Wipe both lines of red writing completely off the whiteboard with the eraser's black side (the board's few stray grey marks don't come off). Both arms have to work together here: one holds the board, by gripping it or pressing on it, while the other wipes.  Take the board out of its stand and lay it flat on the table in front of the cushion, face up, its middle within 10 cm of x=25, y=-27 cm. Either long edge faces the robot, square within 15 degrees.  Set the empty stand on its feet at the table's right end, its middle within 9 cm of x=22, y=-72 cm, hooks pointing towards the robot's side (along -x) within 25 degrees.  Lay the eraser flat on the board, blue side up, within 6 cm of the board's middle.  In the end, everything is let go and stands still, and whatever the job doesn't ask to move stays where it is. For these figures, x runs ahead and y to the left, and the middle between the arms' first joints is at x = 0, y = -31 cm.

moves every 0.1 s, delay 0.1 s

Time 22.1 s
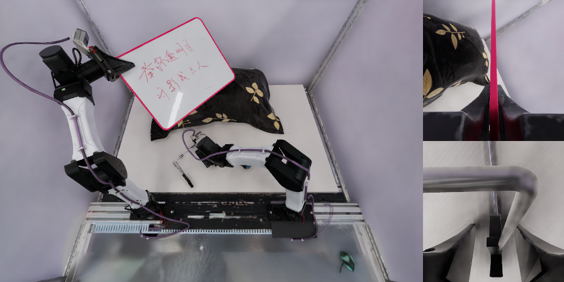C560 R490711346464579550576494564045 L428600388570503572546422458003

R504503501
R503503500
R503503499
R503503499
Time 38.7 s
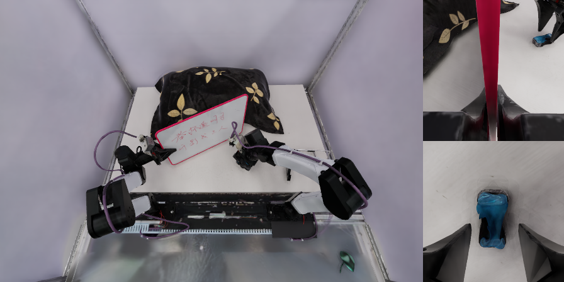C560 R534707338460586530560500580056 L454677343589500545545496411003

R500504497
hold
hold
hold
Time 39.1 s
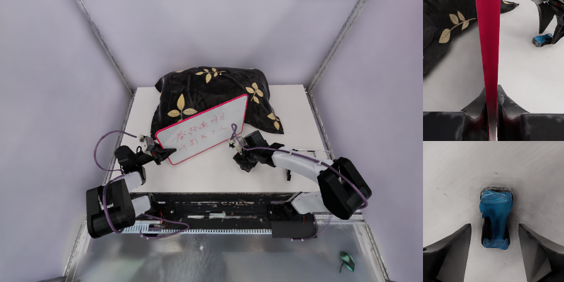C560 R534708337460587529560500580056 L454677343589500545545496411003

hold
hold
R501500500499501500460
R501500500499501500460
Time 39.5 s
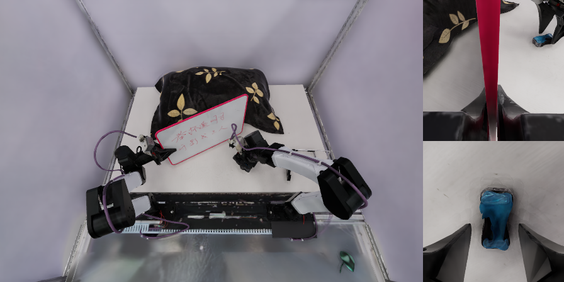C560 R534708337460587530560500580050 L454677343589500545545496411003

R501500500500501500460
R501500500500501500476
R501500500500500499476
R501499500500500500476
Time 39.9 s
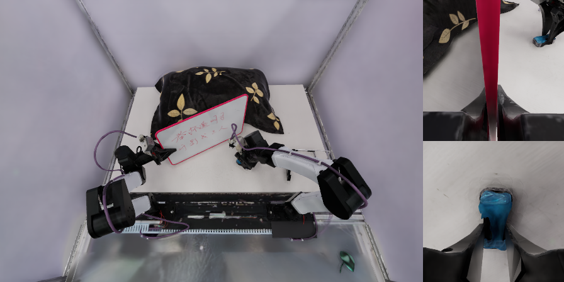C560 R534708337460587530560501580024 L454677343589500545545496411003

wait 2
R501498500 L500494501
R501496500 L500489500
R504485500 L500480500498500499498
R506474499 L501474499496500498499
R515463498500502500490 L503479497489501496499
R521455499502503501490 L504489494483502494499
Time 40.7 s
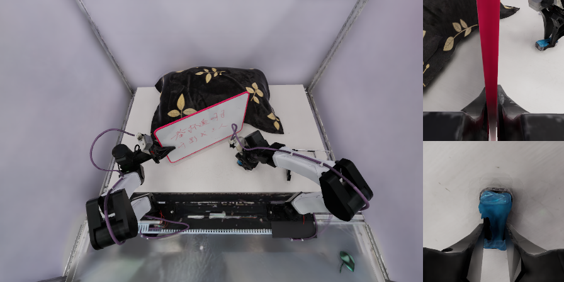C560 R535706335461588528560501580024 L453671343589499546545499411003

R525458498501504501490 L505498493479502492498
R529461493500503500490 L506503491477503491499
R530464490499502500490 L507502491477503491499
R532464488499502500490 L508498491479504492499
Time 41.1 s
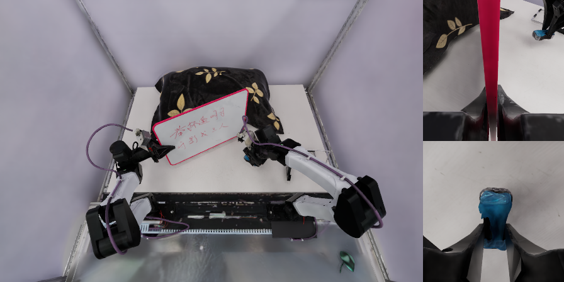C560 R543695336463587533566500575024 L454669341589501545545484412003

R524470490 L507496492484504494499
R523470489499500500490 L507496491485504493499
R524470489498500500490 L507497490484504493499
R529465489499502501490 L508497489482505492499
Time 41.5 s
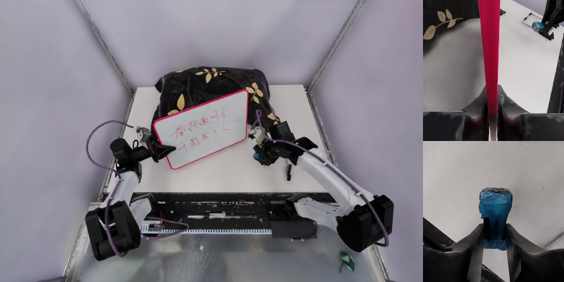C560 R552687333465587535570500571024 L455669340590502544543470415003

R523469491 L508497490485505494498
R522469489500499502490 L508495490485505493499
R523470487499499501490 L508494489484505493499
R528465487499500501490 L508494488483505492499
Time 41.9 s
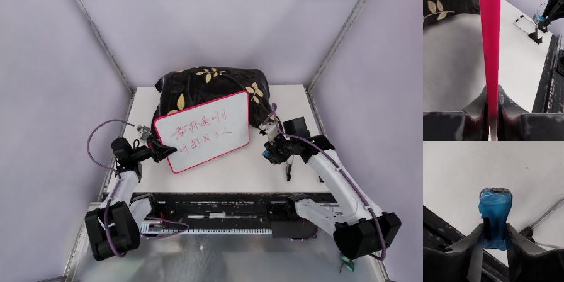C560 R561678331467587537575500566024 L456669339590503543540457419003

R521470489 L507494489486505494498
R520470488500498502490 L507495490484506494499
R521471486499498502490 L508496491482507494499
R521470488499499502490 L508497491481507494499
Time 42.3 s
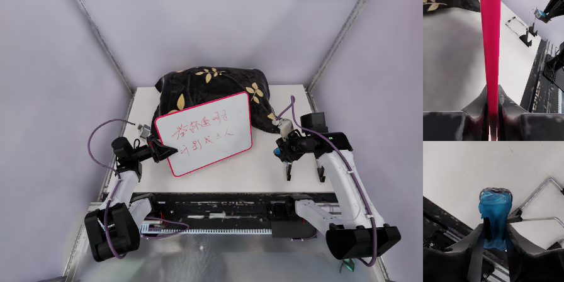C560 R570670330470587539579499562024 L457668337591504542537446425003

R514476491 L508502492478508493499
R504486491499495502490 L508506492474508493499
R497493492498494503490 L508508492472509493499
R496494495499495503490 L509507491471509493499
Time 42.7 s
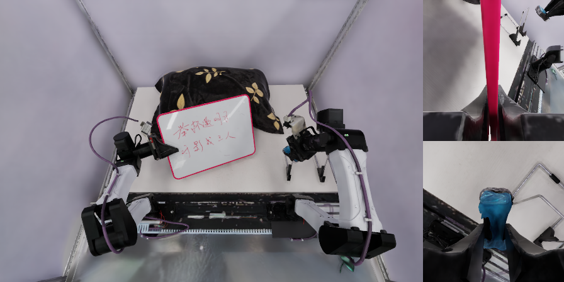C560 R577664327472587539580499559024 L458668338592507538533431435003

R496493499501496502490 L510506488471509492499
R496493500502496502490 L511505486470510491499
R496493501502497502490 L511504485471510490499
R496494501502497502490 L511501486471510489499
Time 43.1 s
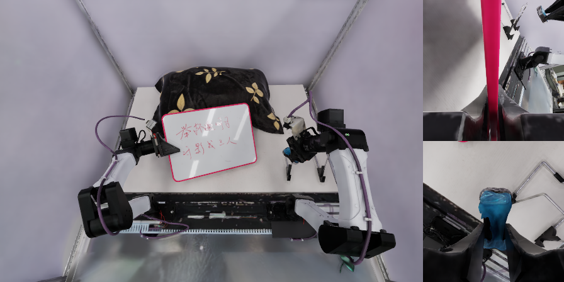C560 R576664326470588538579501561024 L459672339593516533530417454003

R497496501 L512503486473510490499
L513504488475511490499
L514505490476511490499
L514505491477511490499
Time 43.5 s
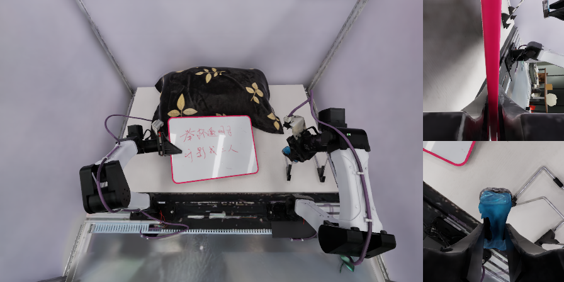C560 R575663327468587538578501563024 L461678340595523523529408473003

L514505492478510490499
L514505493478509491499
L512507494480508492499
L511508494481507493498
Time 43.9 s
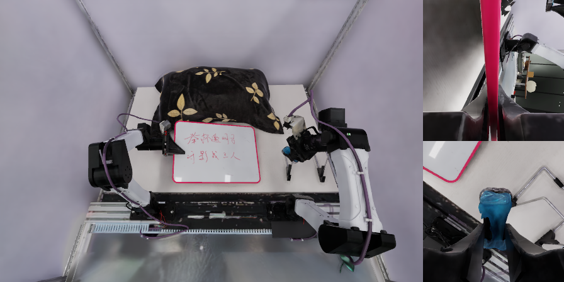C560 R575663327468587538578501563024 L463684341596525510526404487003

L509509492485505494498
L508510491489503494499
L506511490493502494499
L505514491495502495498
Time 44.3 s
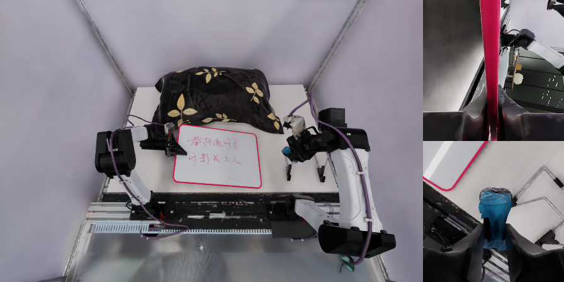C560 R575663327468587538578501563024 L465689342597524504524403497003

L505519490496501495498
L504521490497501496498
L504523490497501499519
L503525490497501502518
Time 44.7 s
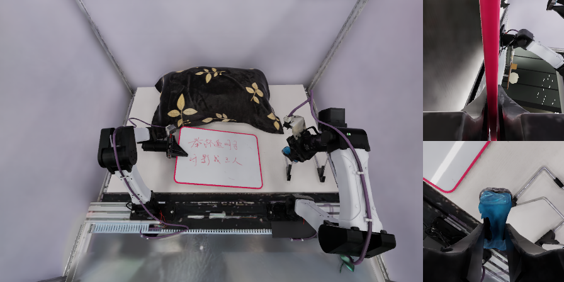C560 R575663327468587538578501563024 L465693342598522503522402499004

L503523489497501508528
L504516487493500511514
L504513487492500515519
L504508488493500517511
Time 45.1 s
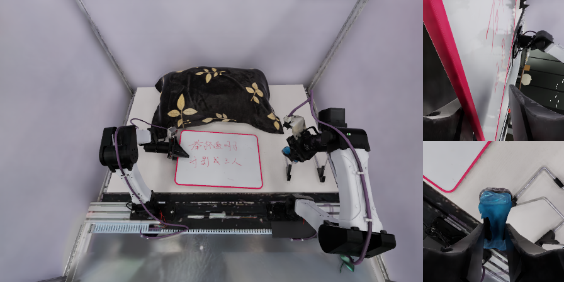C560 R575663327468587538578501563024 L464701342595532503532405496034

L501507488493499518513
L499510487492498518507
L494513484491498518506
L492513483491498517500
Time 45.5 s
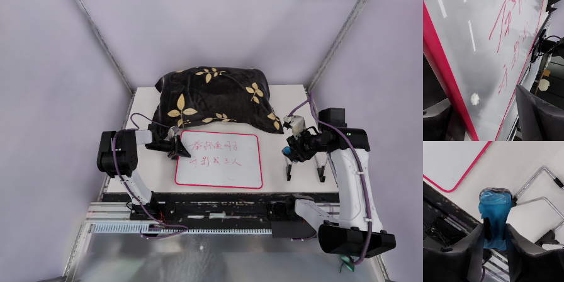C560 R575663327468587538578501563024 L464704343587550504550414495049

L486509482491499513500
L483504482491499510500
L487500481491500506500
L484500482492500505500
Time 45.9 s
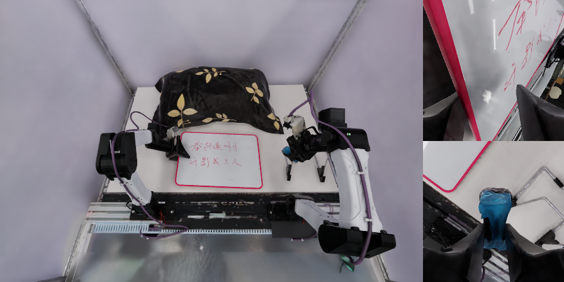C560 R575663327468587538578501563024 L461706343579561505561421497050

L483500483493501504500
L483499484494501504500
L486499485494501503500
L488499485494502502500
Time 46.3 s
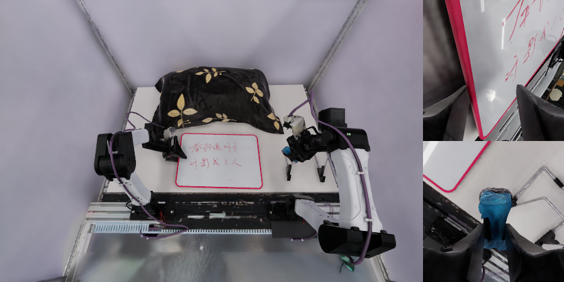C560 R575663327468587538578501563024 L457707343577563505564423499051

L489499485494502501500
L488498485494501501500
L489498485494501500500
L492498484493501499500
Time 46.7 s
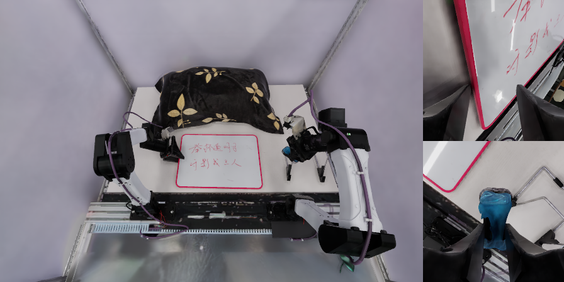C560 R575663327468587538578501563024 L454707343575565506566424498051

L495498485493502499500
L498498485493502498500
L500498485493501498500
L501498484492501497500
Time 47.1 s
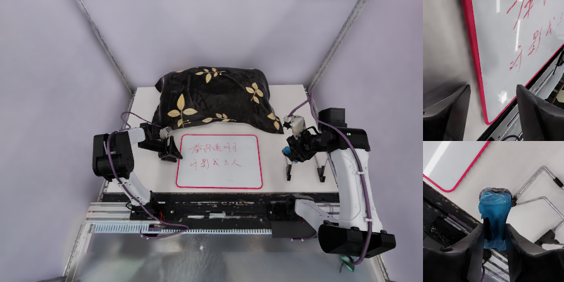C560 R575663327468587538578501563024 L452707343575566506567426496051

L501498484492500497500
L501498485492500497500
L502499487493500497500
L503499490494500498500
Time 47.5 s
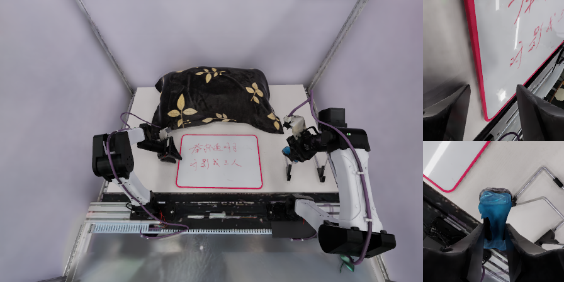C560 R575663327468587538578501563024 L451706341575566504566425498051

L503499493496500498500
L503499496
L502499498
L502499499
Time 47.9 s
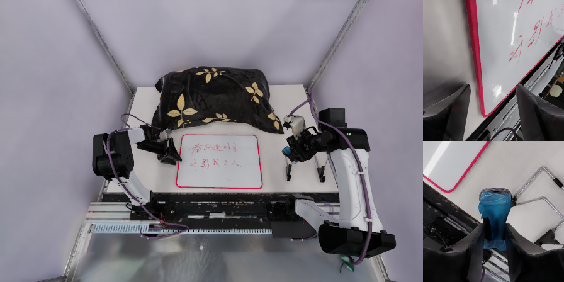C560 R575663327468587538578501563024 L452706339575566501566425501051

L502500499
hold
hold
hold
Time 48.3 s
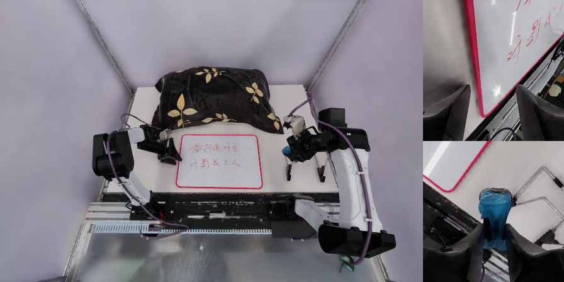C560 R575663327468587538578501563024 L452706339576565501565424501051

hold
hold
hold
hold
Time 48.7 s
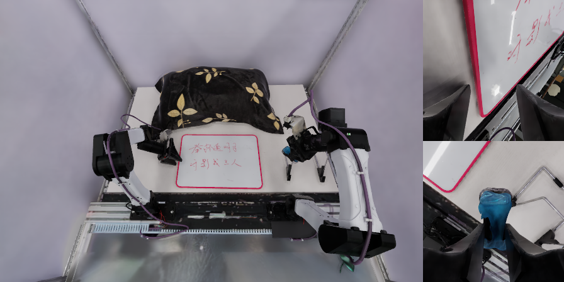C560 R575663327468587538578501563024 L452706339576565501565424501051

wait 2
R493507505500502500490 L500496497
R485514511500504500490 L500491493
R477522517499506500490 L501490486500499500482
R471530519498507501490 L502489481501498501482
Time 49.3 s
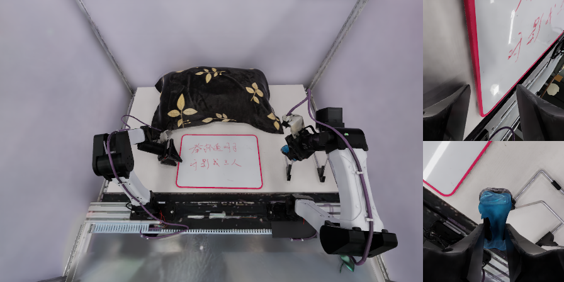C560 R573664329469586540578500562024 L452706338576565500565424502048

R471533523499510500490 L503488478502497501486
R480525520500510500490 L502490485502497501500
R480524521501510500490 L502494487502496502485
R479524523501511500490 L502498486502496502485
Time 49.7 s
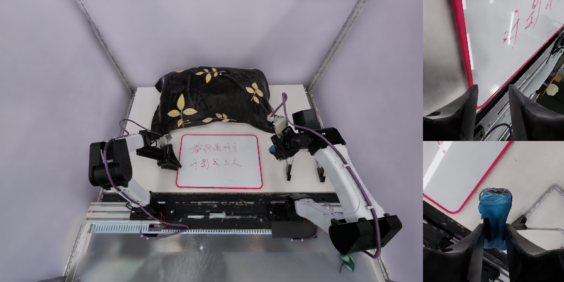C560 R565672334470587539580501560024 L453704331576565501565424503031

R472530524500510500490 L503501480501495502490
R478525518500508500490 L501499487502496502500
R480524519501509500490 L501500489503496502489
R478524521502510500490 L501501488503495503489
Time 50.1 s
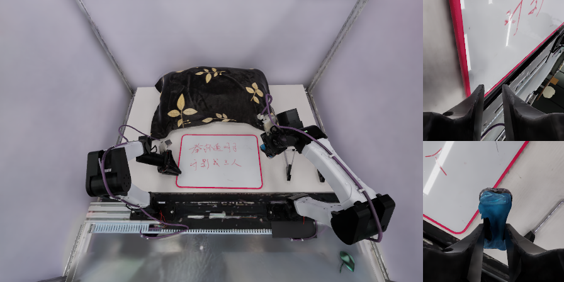C560 R557678340472588540584502555024 L455705323576565502565424506016

R472529523501509500490 L502502481503495503493
R479526517500508500490 L501500487502495503500
R480525517501508500490 L500502491503496503496
R478524519503509500490 L500505493502496503500
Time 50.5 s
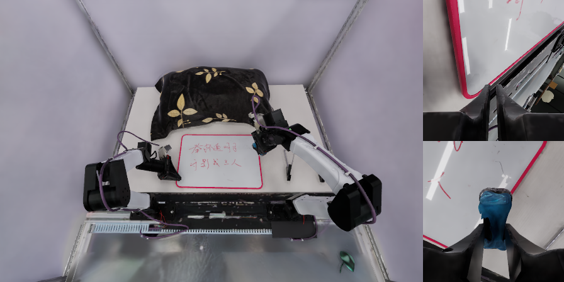C560 R550685345475588541587502549024 L456705317575565506565424508003

R471529522502509500490 L500507489501496503500
R478525516501507500490 L499505493502497503500
R479524517501508500490 L497506500502498503500
R478521520503508500490 L496509504503498503500
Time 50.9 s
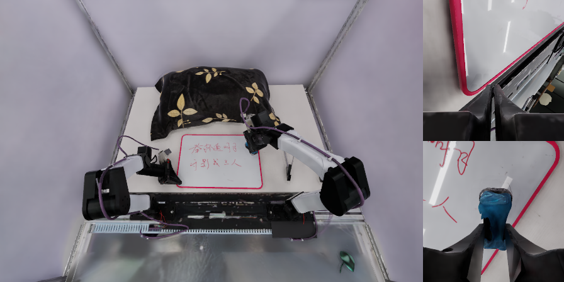C560 R542693350478588542590502544024 L457707313575565507565424510000

R471525523503508500490 L496512504502498503500
R472527522503507500490 L495517503501499503500
R476523522504507501490 L494519505501499503500
R485518517505506502490 L494517506502498503500
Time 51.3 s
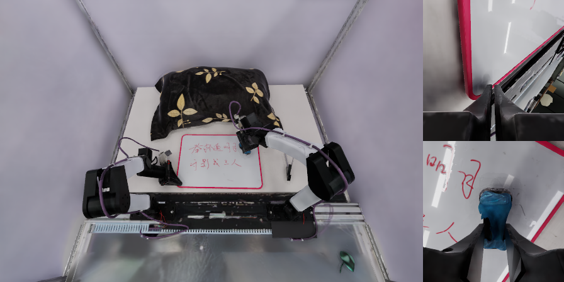C560 R536702355481589541592501539024 L457709312575565507565424510000

R490516512505504501490 L494514507503499503500
R494511508505503501490 L493513507504499505500
R497511503504502500490 L491513506504500507500
R500511498 L490513506504500508500
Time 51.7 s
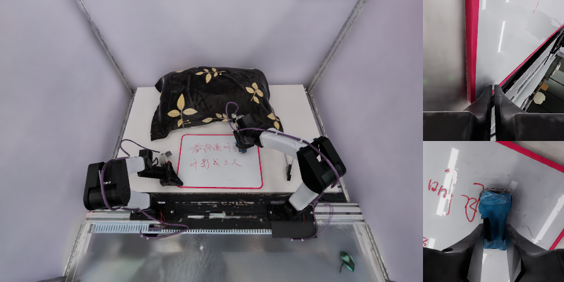C560 R532706359481587545593502536024 L458710312578562507561422512000

R502511495 L490513506504500509500
R498509495 L490513506504500509500
R493508495 L490513506504500509500
R479508494499499498490 L490512506504500509500
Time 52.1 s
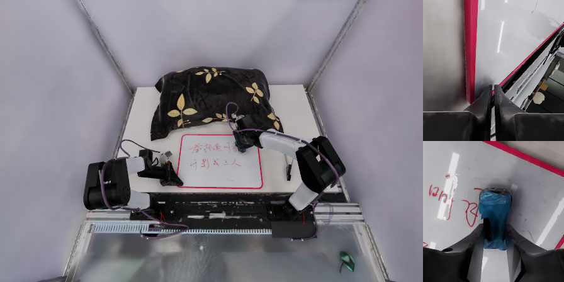C560 R532707360481586547594502535024 L458710312579561508560421512000

R466506495499498498490 L490512506504500509500
R467503496 L489513505504500509500
R464504494498498499490 L489513505504500509500
R465506492497498499490 L489513505504500509500
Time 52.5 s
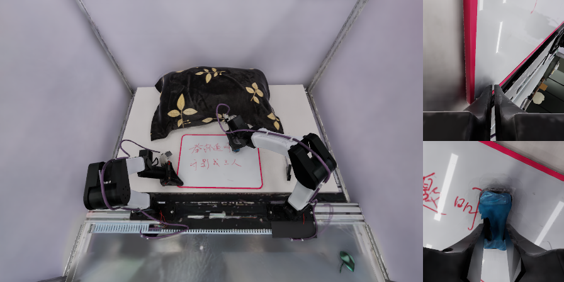C560 R523707361480586547593501538024 L458710313579561508560421512000

R471505494498499498490 L489513505504501510500
R466506493498498498490 L489513505503501510500
R466506493498498497490 L489513505503501510500
R472505494498499497490 L489513505504501510500
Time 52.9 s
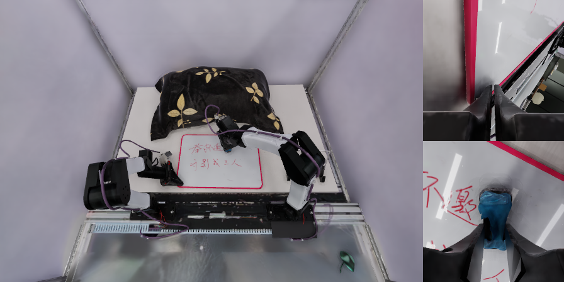C560 R511707361478586547591501541024 L458710313579561508560421512000

R468506493498499498490 L489513505504501510500
R467505492498499497490 L489513505504501510500
R472506493498499497490 L489513505504501510500
R468506493498498497490 L489513505503501510500
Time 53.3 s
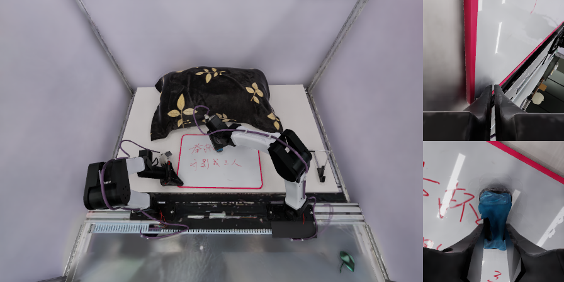C560 R500707362476586546590502543024 L458710313579561508560421512000

R468506492498497497490 L489512505503501510500
R473505494498498497490 L489512505503501510500
R469506493499496496490 L489512505503501510500
R468506492498495496490 L490512505503501509500
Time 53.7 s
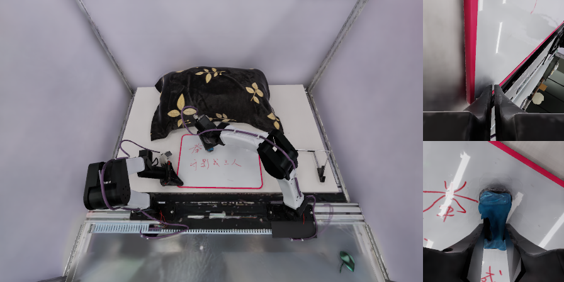C560 R488707362474585545588503547024 L458710313579561508560421512000

R473506493498496496490 L490512505503501509500
R470506492498495496490 L490512505503501509500
R470506491498494495490 L490512505503501509500
R473506492499495496490 L490512505503501509500
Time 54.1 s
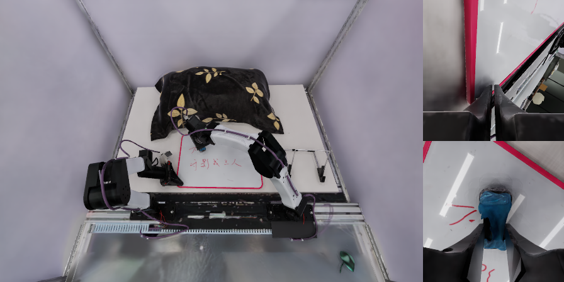C560 R477707363472586543586503551024 L458710313579561508560421512000

R475507485499494496490 L490512505503501509500
R481507478498493495490 L490512505503501509500
R488506468499492495490 L490512505503501509500
R496507458499492495490 L490512505503501509500
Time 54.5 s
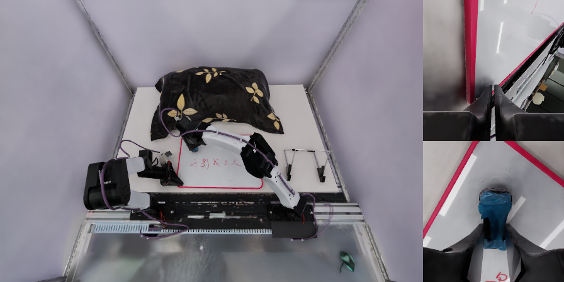C560 R468707361469585542583503555024 L458710313579561508560421512000

R505507450499492495490 L490512505503501509500
R510505445498491496490 L490512505503501509500
R513505443497492496490 L490512505503501509500
R514506444497493496490 L490512505503501509500
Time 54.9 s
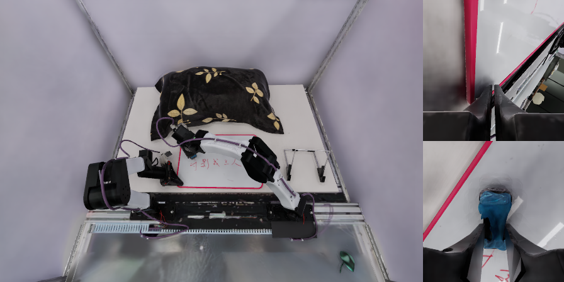C560 R467707351467585541579501561024 L458710313579561508560421512000

R527506458497500497490 L490512505503501509500
R540506469497507497490 L490512505503501509500
R552506480498513497490 L490512505503501509500
R559506487498516496490 L490512505503501509500
